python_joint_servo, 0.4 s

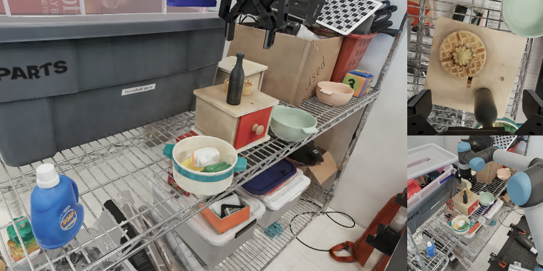R joints -199 -52 68 -106 -91 60, 739 -110 236, -1 -1 -100, -98 -19 2, 85. Camera 357 366 356, 61 -60 -52, -66 -75 8
arm.servo_j([-3.466, -0.902, 1.193, -1.848, -1.582, 1.053])
arm.gripper.move(0.085)

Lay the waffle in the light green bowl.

arm.servo_j([-3.483, -0.812, 1.129, -1.884, -1.568, 1.010])
